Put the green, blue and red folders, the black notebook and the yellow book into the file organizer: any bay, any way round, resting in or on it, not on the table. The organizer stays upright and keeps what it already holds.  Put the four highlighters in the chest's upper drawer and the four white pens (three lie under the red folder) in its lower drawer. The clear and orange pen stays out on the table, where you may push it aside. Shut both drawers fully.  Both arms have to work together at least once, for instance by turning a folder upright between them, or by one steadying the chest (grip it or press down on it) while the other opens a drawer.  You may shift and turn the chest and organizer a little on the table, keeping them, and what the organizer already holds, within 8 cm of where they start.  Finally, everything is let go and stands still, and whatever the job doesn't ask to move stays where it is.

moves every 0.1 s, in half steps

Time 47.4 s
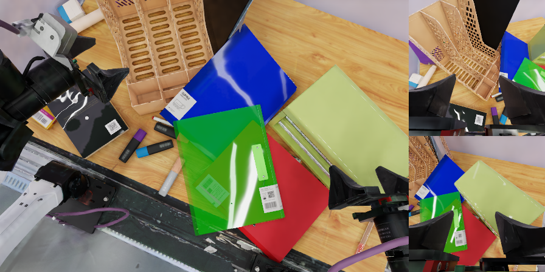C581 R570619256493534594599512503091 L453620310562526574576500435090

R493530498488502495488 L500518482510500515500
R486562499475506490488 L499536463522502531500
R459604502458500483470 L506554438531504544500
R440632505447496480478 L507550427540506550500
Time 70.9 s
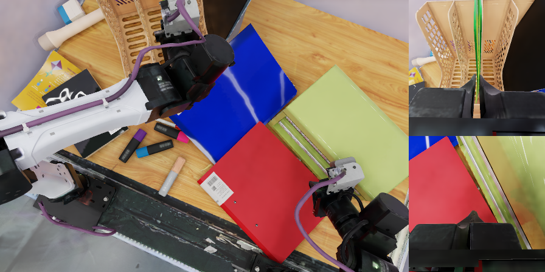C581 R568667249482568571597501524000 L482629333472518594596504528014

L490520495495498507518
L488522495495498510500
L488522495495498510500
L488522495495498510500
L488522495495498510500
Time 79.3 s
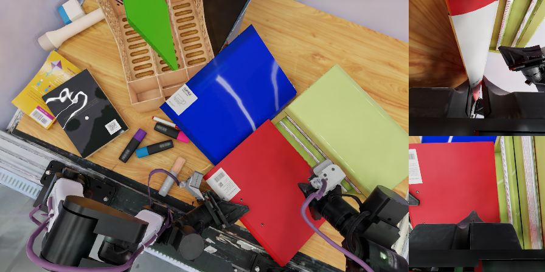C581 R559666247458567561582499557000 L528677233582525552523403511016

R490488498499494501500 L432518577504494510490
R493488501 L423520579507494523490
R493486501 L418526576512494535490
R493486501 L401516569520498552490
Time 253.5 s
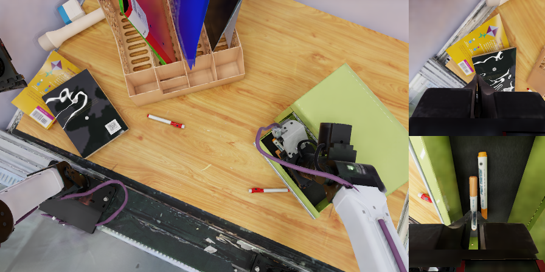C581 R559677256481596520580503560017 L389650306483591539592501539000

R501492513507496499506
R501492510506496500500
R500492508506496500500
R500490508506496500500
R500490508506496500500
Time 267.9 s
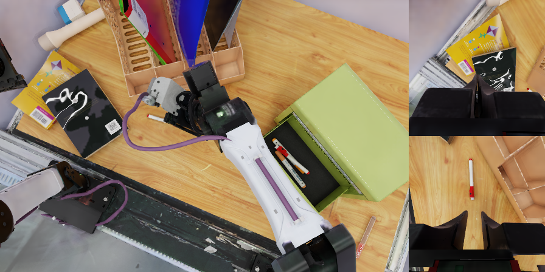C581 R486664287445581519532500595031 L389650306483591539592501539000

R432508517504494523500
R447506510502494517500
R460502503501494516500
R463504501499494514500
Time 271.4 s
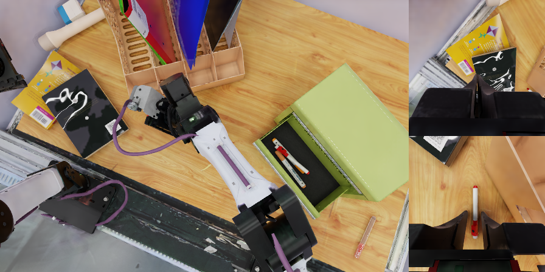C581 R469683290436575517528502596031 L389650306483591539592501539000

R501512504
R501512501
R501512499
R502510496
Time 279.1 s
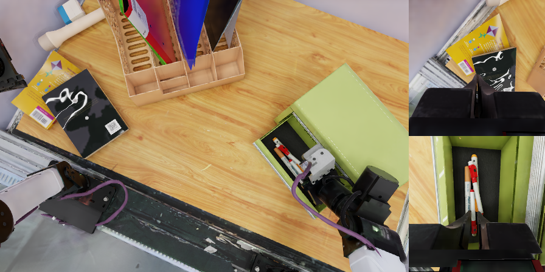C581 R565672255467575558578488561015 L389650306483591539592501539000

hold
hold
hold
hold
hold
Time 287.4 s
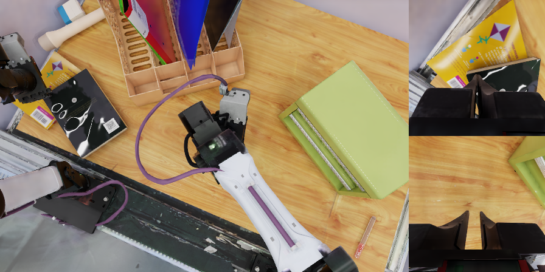C581 R518670277532583546594480472026 L389676308483590540593501537000

R287516478504506625505 L515538481490504495500
R289516474503502623508 L517538480490504495500
R288508475504498625505 L517538480490504495500
R286498474507496625508 L517538480489504494500
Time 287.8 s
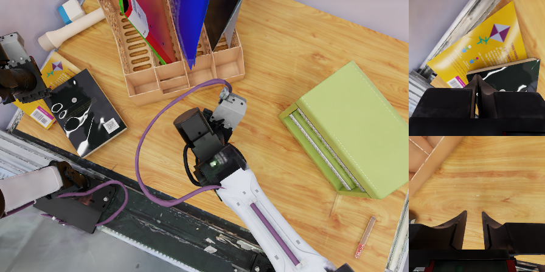C581 R499671279501582557590524463034 L389676308483590540593501537000

R286482476510494625505 L515538478489504494500
R283470476513492625509 L515538478489504494500
R283462473514490624506 L515538478488504495500
R291470464512488615509 L515538478489504494500
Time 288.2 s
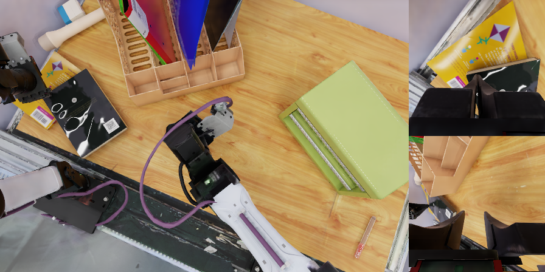C581 R478668282474565571565566463043 L389676308483590540593501537000

R300486456509484607506 L515538478489504494500
R322510447502478589507 L515538478489504494500
R347522443499478574500 L515538478489504494500
R366530440495474558506 L515538478488504495500
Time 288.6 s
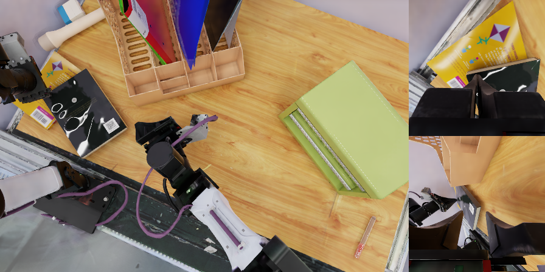C581 R459669282458547578537587468051 L389676308483590540593501537000

R373534436496472547500 L515538478489504494500
R395528436494468535500 L515538478489504494500
R414516443493466528500 L515538478489504494500
R432498448494466524500 L515538478489504494500
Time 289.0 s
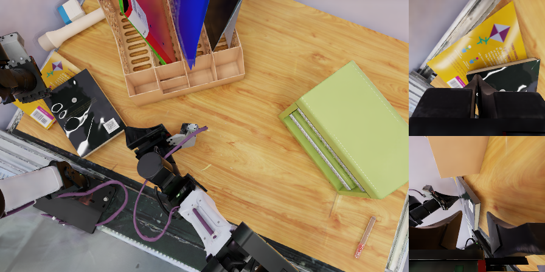C581 R452673280456542579528591468054 L389676308483590540593501537000

R439494453495464521500 L515538478489504494500
R441502448493464517500 L515538478489504494500
R444508446492462515500 L515538478488504495500
R446512446491464514500 L515538478489504494500
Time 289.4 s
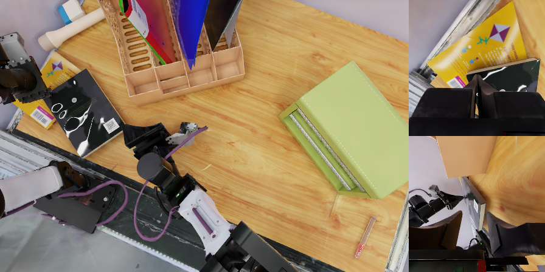C581 R450671281454538580524592470054 L389676308483590540593501537000

R451512448490464509500 L515538478489504494500
R456510451490466506500 L515538478489504494500
R464504457491470505500 L515538478489504494500
R472502466493476507500 L515538478489504494500
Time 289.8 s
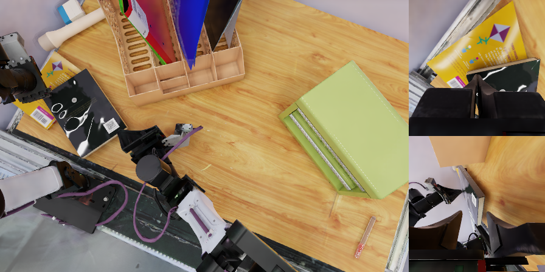C581 R447673277447539576524592470054 L389676308483590540593501537000

R479502473493480504500 L515538478489504494500
R483504478494484502500 L515538478489504494500
R488504484496488501500 L515538478489504494500
R494504490497492500500 L515538478488504495500
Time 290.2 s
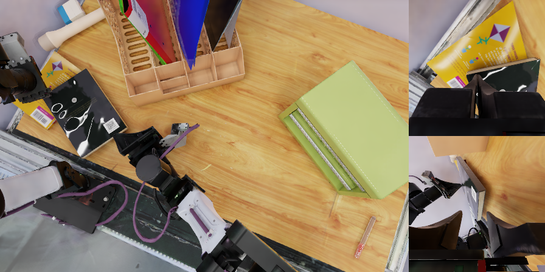C581 R445672275442539571524592470054 L389676308483590540593501537000

R498504494 L515538478488504495500
R500504497 L515538478489504494500
R503504500 L515538478489504494500
R504504502 L515538478489504494500
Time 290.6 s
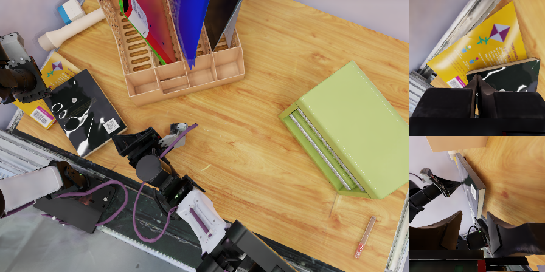C581 R444672274440539570525592470054 L389676308483590540593501537000

R504504502 L515538478488504495500
R504504502 L515538478489504494500
R504504502 L515538478489504494500
R504504502 L515538478489504494500
R504504502 L515538478489504494500
R504504502 L515538478489504494500
R504504502 L515538478489504494500
R500500500500500500500 L500500500500500500500
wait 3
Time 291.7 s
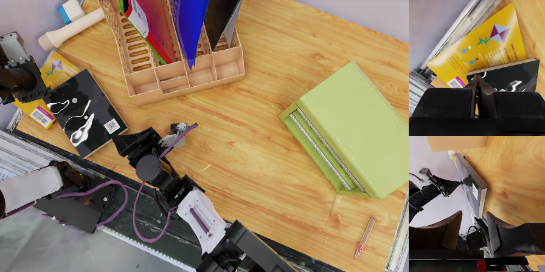C581 R444673274440539570525592470054 L389675308483590541593501537000

L501504499
L501504499
L501504499
L501504499
L501504499
L501504499
L501504499
R497514503 L500508500
R494528505503502503500 L500510500
R493542507 L500510500
R491544508503502503500 L501508499
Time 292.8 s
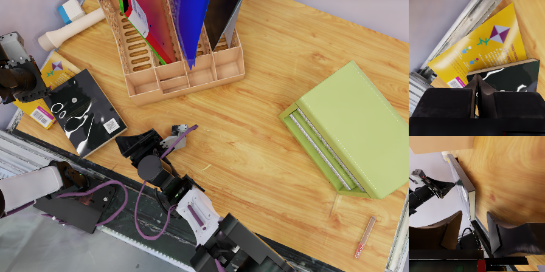C581 R444678274441540570526592469054 L389676309482590541593501537000

R488516508 L502508496
R494514502501500499500 L503508497
R499516499 L503508497
R500518497496500493500 L502508496
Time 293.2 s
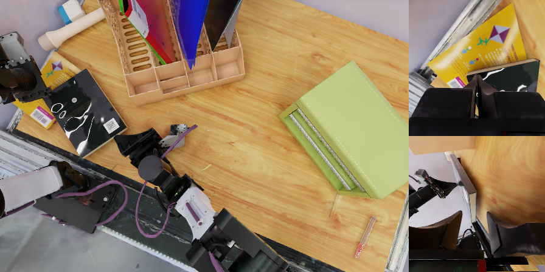C581 R443679275440537571523593471054 L389676309482590541593501537000

R493520507496500493500 L502508496
R483522517496500493500 L503508497
R477520526496500493500 L503508497
R476518530496500493500 L503508497
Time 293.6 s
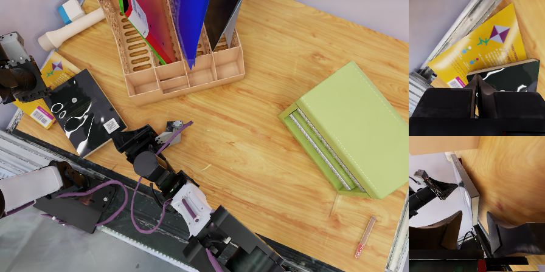C581 R440679278440537571523593471054 L389676309482590541593501537000

R475510533498500494500 L502508496
R472502535500500497500 L502508496
R471484537509500508500 L503508497
R472466538519500515500 L503508497
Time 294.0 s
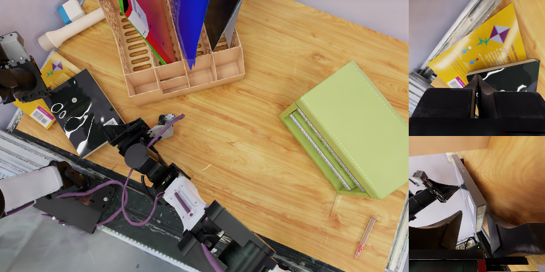C581 R435678282439536571523593472054 L389676309482590541593501537000

R478454533527500524494 L505510490496500498500
R484440530534500532494 L506512486493500498500
R492450524530500527491 L510488481490500495500
R496458520524502521495 L513466475488502495500
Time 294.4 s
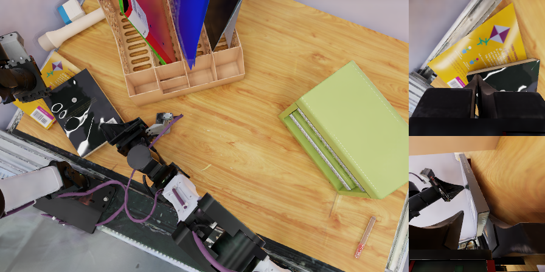C581 R433678284437525573516597481046 L389676308483590540593501537000

R499460517517502517460 L516430491489504494500
R499460517513502515460 L515398514495508497500
R498458515512502513466 L512380540506510500500
R499466514508500509479 L513386547510510502500
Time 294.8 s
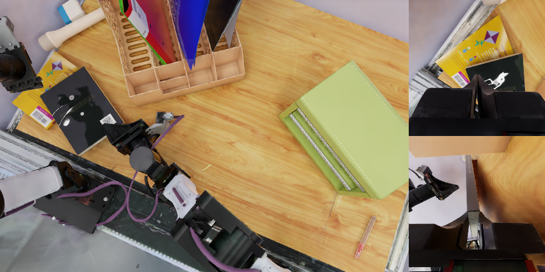C581 R432676285436519575512598485020 L389663312484591539594501535000

R499476511505500506480 L514416533506508500500
R500480508504498504481 L513438523503506500500
R524470506506498498481 L509460513
R548462503508500491490 L507472507
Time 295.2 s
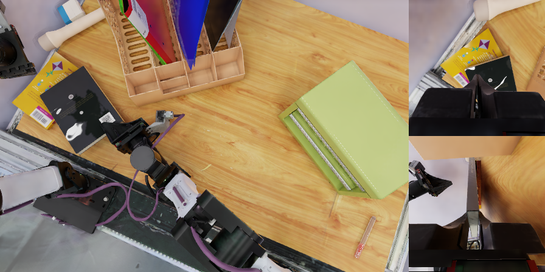C581 R433674285436517575510599487018 L390655316485590541595501532000

R568450501520504466490 L504478504
R582432499533510444490 L503480503
R576422507544512429490 L502478506506502500500
R570422513550514424490 L501478507507502502500
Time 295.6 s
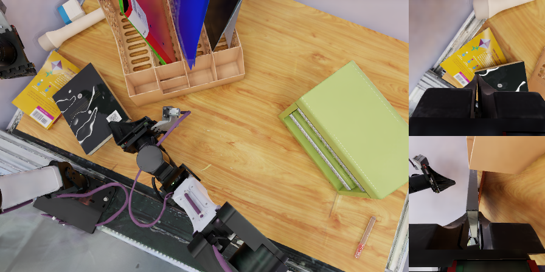C581 R441665285439519577530595500018 L391656316485591540595501532000

R568428517551516422490 L501478507507502502500
R570432515553518421490 L501478507507500502500
R572428511553520421490 L502480506507500502500
R572424508553520421490 L503484503
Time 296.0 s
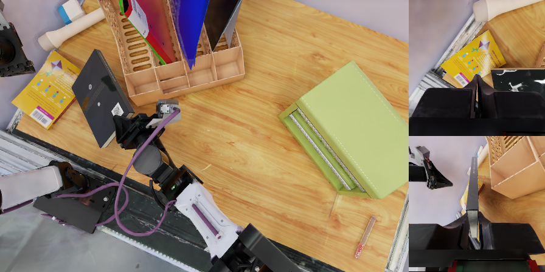C581 R448656288449519584560577520018 L391654317485590541595501532000

R572418503551520425490 L503490500
R568412498549518429490 L500494500
R554404489544514444490
R541392485542510457490
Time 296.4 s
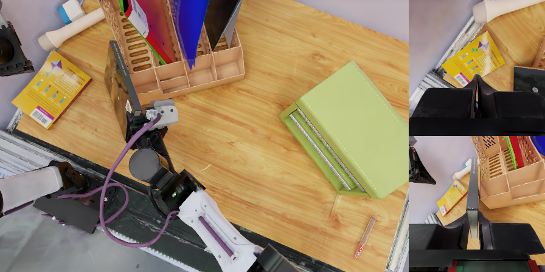C581 R456651289460520590585545528018 L391653317485589543595501532000

R528394483535508477490
R518396484529506490490
R513408488524504503490
R510418491519504510490
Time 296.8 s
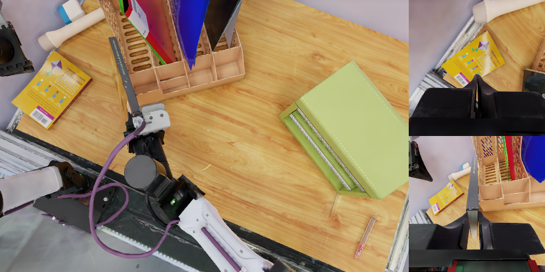C581 R458646287462518591590531531018 L391653317485589543595501532000

R510426494516504512490
R510428494515506514490
R510428494515506516490
R510428494515506516490
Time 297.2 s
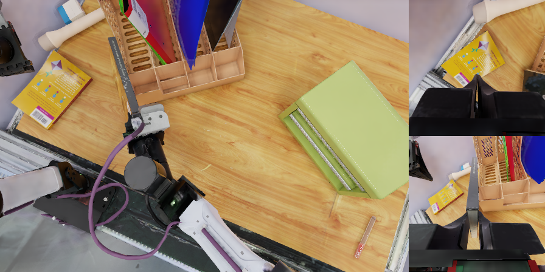C581 R458645287462517591590530532018 L391653317485589543595501532000

R509430495515506516490
R506438500513504515490
R500454503509502513490
R493476501505498509490
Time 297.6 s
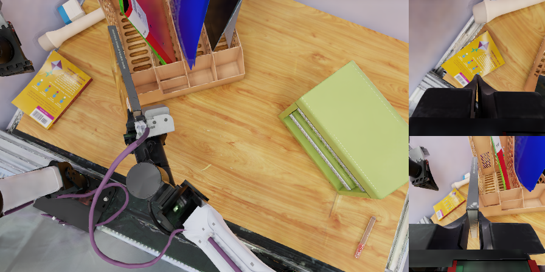C581 R460637287465510593589533530018 L391653317485589543595501532000

R492498500
R490508498
R492510497
R492510497
R493510498
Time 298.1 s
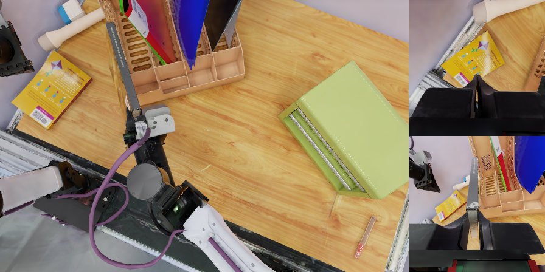C581 R460636287465508593589534531018 L391653317485589543595501532000

R493510498
R494510500
R497510500
R499510501
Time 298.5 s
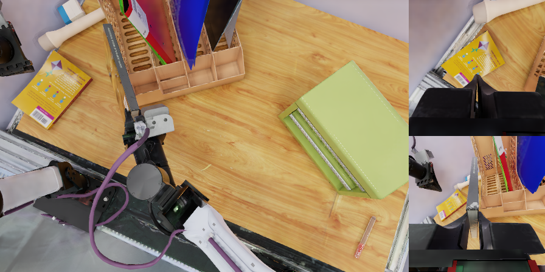C581 R459636286463509593588534532018 L391653317485589543595501532000

R499508501
R499508501
R499508501
R511484506508508482490
R522458513518512466490
R529442517530518455490
R531422520540520451490
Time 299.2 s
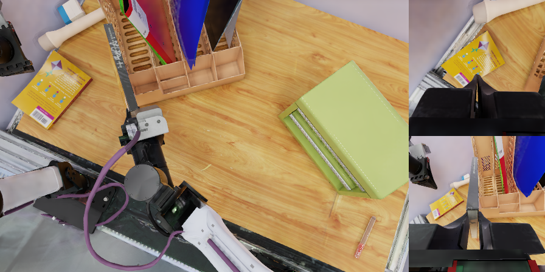C581 R460635286464508593592521534018 L391653317485589543595501532000

R525428531539520454490
R527442548538522458490
R509462583526518475490
R490484608514510485490
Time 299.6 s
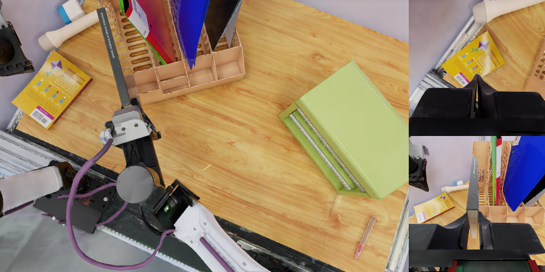C581 R459630292469500595595501531018 L391653317485589543595501532000

R480496628505506490490
R478500635500504492490
R474500625499502490490
R469502616501500489490
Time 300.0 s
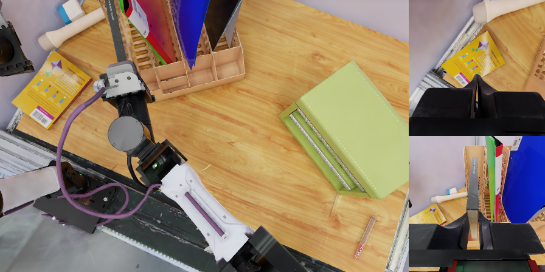C581 R456630312474498597597501526018 L391653317485589543595501532000

R467504599502498487490
R467506589502498485490
R475520565502498485490
R480530547504500483490
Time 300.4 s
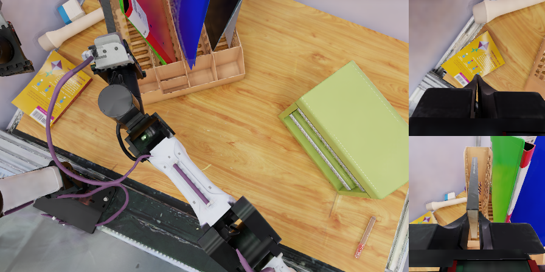C581 R450634325474498596596498526018 L391653317485589543595501532000

R487546528504500483490
R489556521502500482490
R489558515502500485490
R487550512505500488490
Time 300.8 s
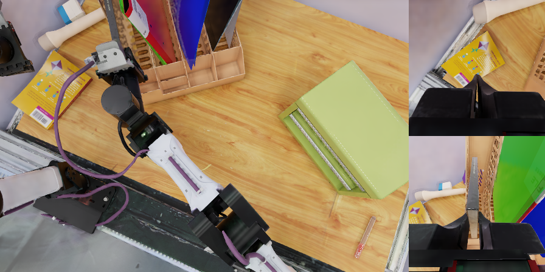C581 R449648327474504596596490527018 L391653317485589543595501532000

R488532511507500493490
R491518511509500498490
R494510511508500500490
R495522510506500498490
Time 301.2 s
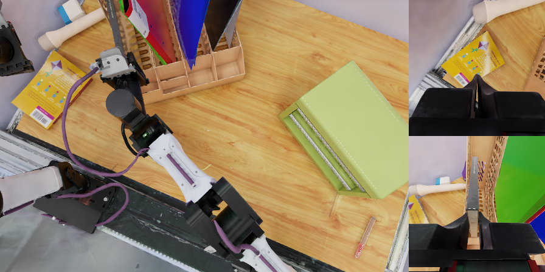C581 R448655328474503596596489526018 L391653317485589543595501532000

R497518508
R497514505502500493490
R498512504498500491490
R498510504498500491490
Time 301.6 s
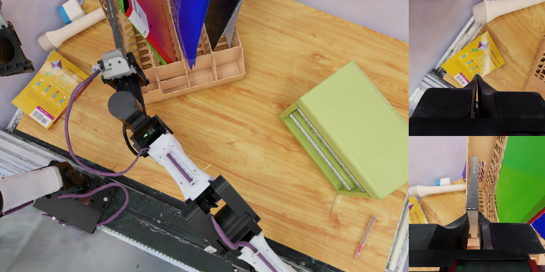C581 R448655328474501596596490526018 L391653317485589543595501532000

R498512504498500491520
R498512504498500491520
R500512503498500491519
R503526500495500491500
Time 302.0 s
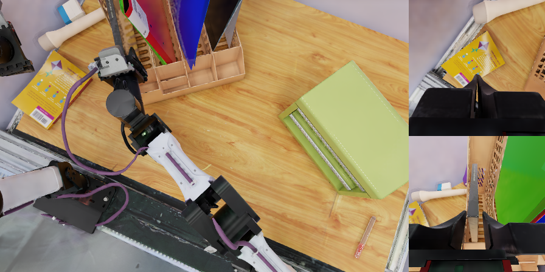C581 R447652329474498596596490526036 L391653317485589543595501532000

R504540499492500488500
R506540498491500490500
R506538498492500491500
R504532499492500494500
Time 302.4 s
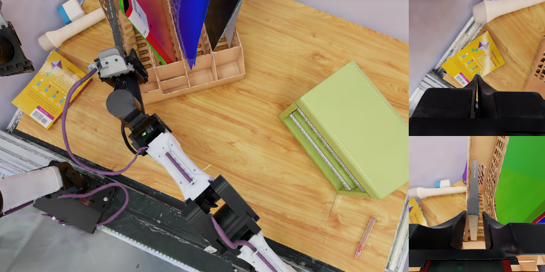C581 R447654329474500596596488526037 L391653317485589543595501532000

R504524499495500494500
R503520497
R503512497
R501508499
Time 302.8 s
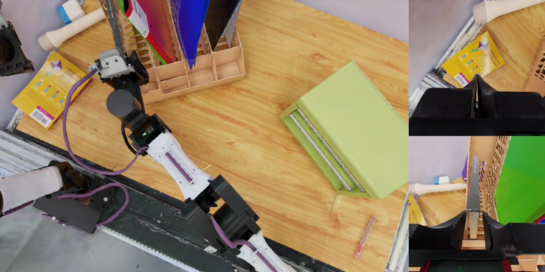C581 R448656329474502596596487526037 L391653317485589543595501532000

R501506499
hold
hold
hold
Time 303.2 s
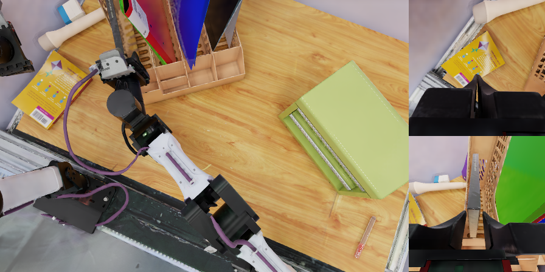C581 R448657329474503596595486526037 L391653317485589543595501532000

hold
R500496500
R500496500
R504482478504500507500 L513508512503524500514
R508466452505498512500 L526516523506546500510
R504466414500488518500 L542530529507570499525
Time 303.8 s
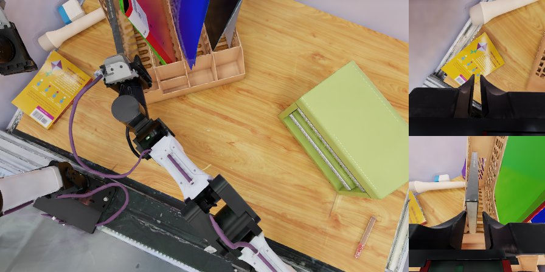C581 R450658325473501596595488527037 L392654318488589545597501524013

R491474385489474521500 L556540533506586500514
R522478371478472517500 L565544533507596499527
R554482369468474512500 L567544534508600500517
R597478381466484504500 L568544531510600499528
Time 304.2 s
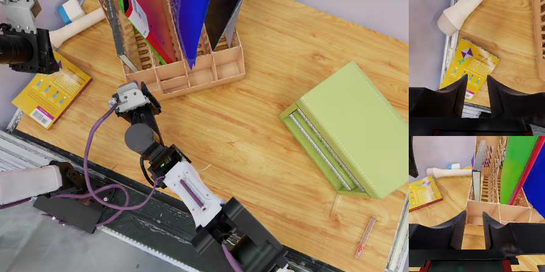C581 R456658306462511592592494539037 L399661322507589545599500484043

R621474395463492498500 L569544529510600499517
R631470407465498494500 L568546528509598498528
R642462416466502495500 L568546525506594498517
R644454418469504495500 L561538521504582496522
